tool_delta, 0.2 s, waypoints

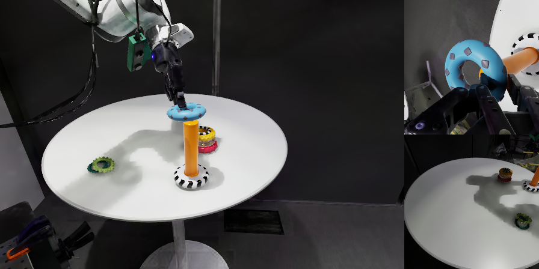R -60 256 619, 28 74 -61, -30 67 68, 30. Camera 482, 0 49 87, 100 1 0

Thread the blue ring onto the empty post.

R498500494502499497480
